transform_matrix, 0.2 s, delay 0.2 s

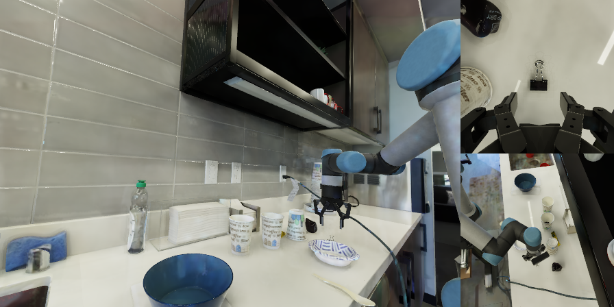R 503 -206 82, 0 0 -100, -89 -45 0, 56. Camera 104 584 288, 82 -56 8, -57 -82 5
matrix: 0.455 -0.891 -0.003 0.503 -0.891 -0.455 -0.002 -0.206 0.001 0.003 -1.000 0.082; gripper: 0.056

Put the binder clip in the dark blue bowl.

matrix: 0.417 -0.909 -0.002 0.503 -0.909 -0.417 0.001 -0.206 -0.002 0.002 -1.000 0.048
